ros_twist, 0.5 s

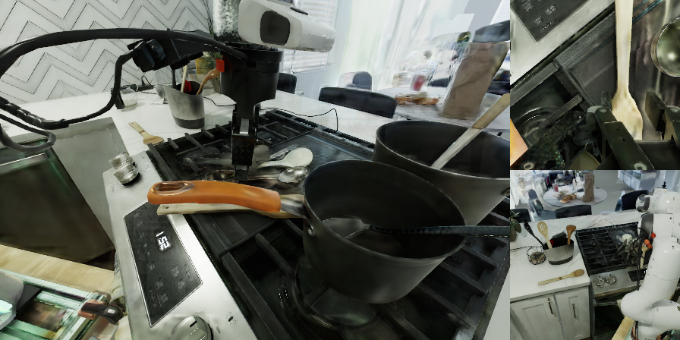R 216 -539 132, -3 13 -99, 97 23 1, 38. Camera -50 -633 311, 80 22 -55, 24 -97 -3

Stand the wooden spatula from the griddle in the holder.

twist: {linear: {x: 0.012, y: -0.007, z: -0.009}, angular: {x: 0.00, y: 0.00, z: 0.00}}
gripper: {position: 0.037}
